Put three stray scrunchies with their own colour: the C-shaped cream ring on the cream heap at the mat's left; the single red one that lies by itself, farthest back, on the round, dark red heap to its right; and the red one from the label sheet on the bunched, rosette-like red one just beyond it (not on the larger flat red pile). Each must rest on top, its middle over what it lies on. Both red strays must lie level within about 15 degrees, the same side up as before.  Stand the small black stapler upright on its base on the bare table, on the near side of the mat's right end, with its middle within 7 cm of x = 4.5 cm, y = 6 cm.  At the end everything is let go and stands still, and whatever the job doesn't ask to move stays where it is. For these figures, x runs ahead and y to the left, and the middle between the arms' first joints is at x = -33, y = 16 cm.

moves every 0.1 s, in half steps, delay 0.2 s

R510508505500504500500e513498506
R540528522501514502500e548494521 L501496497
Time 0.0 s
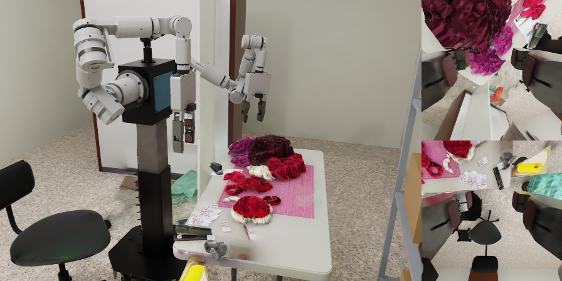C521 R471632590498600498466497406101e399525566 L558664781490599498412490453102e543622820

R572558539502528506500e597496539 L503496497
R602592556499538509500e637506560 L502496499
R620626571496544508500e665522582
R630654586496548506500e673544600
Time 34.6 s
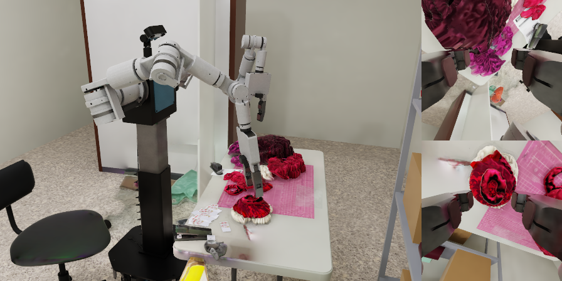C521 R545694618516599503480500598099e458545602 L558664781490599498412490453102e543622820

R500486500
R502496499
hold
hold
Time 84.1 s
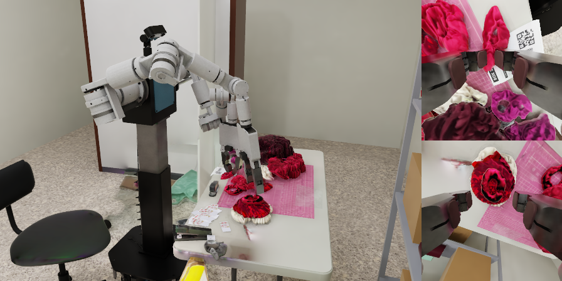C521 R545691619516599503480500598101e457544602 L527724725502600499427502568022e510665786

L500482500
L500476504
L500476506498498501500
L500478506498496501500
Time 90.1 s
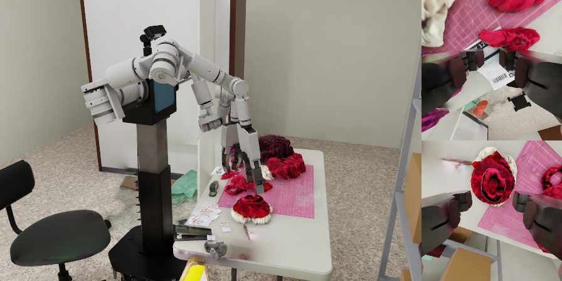C521 R545691619516599503480500598101e457544602 L526724733496600501422497437046e509667791

L500500500500500500506
L499498496500500500506
L497498497
hold
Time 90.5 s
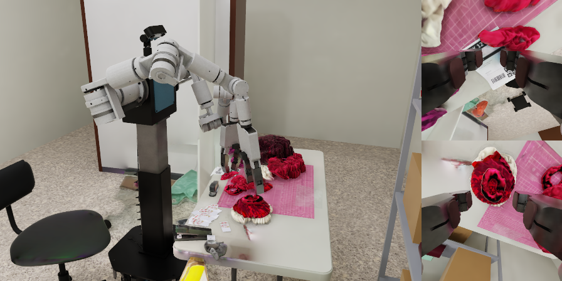C521 R545691619516599503480500598101e457544602 L524724732496600500422497437052e509666791

L497500499500500500506
L499500496500500500506
L498500494
hold
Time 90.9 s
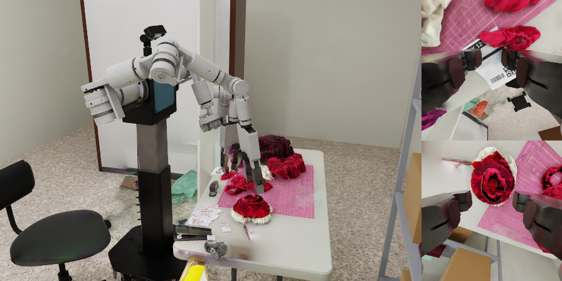C521 R545691619516599503480500598101e457544602 L524724732496600501422497437057e509666791

hold
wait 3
L499498498500500500506
L499498496500500500506
L498500494
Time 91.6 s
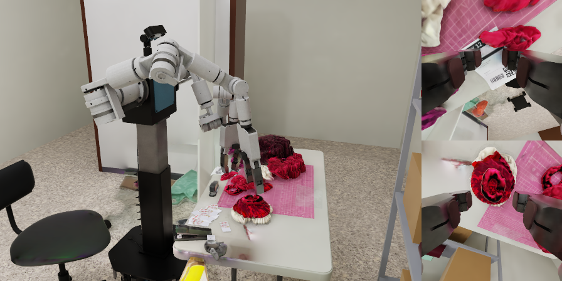C521 R545691619516599503480500598101e457544602 L524724731496600501422497437060e509666790

L500500494500500500507
L500500496500500500507
L500500496
L499500496
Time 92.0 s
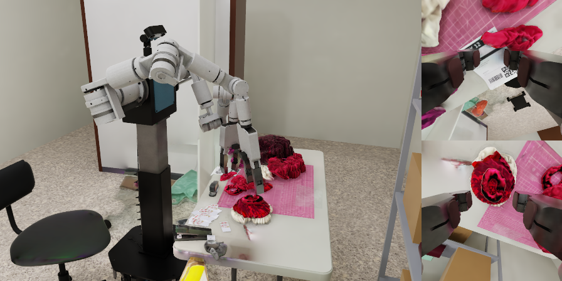C521 R545691619516599503480500598101e457544602 L524724730496600501422497437067e509666789

L499500496500500500506
L500500494500500500506
L500500494
L500500496
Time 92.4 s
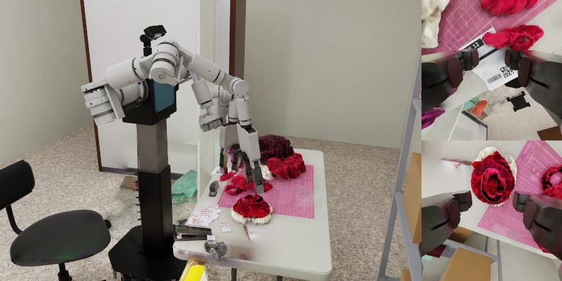C521 R545691619516599503480500598101e457544602 L524723729496600501422497437072e510665789

L499500496500500500507
L499500496500500500507
L500500496e509492501
L500500496e511492502
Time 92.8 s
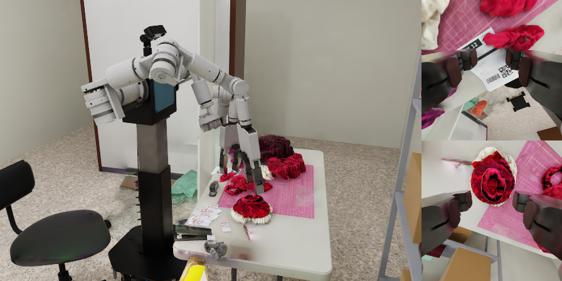C521 R545691619516599503480500598101e457544602 L523723728496600501423497437080e510665788

L500500496
hold
hold
hold
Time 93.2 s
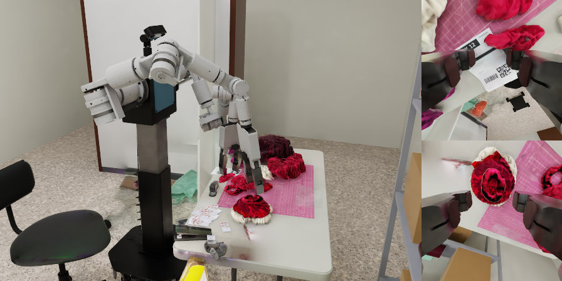C521 R545691619516599503480500598101e457544602 L523723727496600500422497437081e510664788

L499500498502500499506
L498500494502500499506
L497500492500500500508
L500500494500500500506
L500500494500500500508
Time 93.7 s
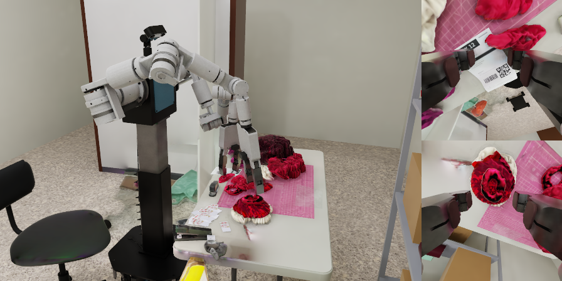C521 R545691619516599503480500598101e457544602 L523723727496600501422498437086e511664787

L500498494500500500507
L498498494500500500508
L498500494500500500506
L501494497
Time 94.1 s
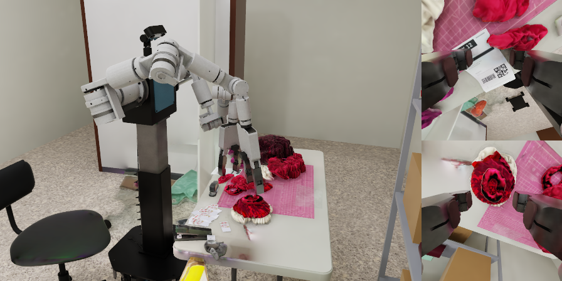C521 R545691619516599503480500598101e457544602 L522723725496600501422497437096e511663786

L502486499
L502478499
L502472499e516484496
L501482497e515488501
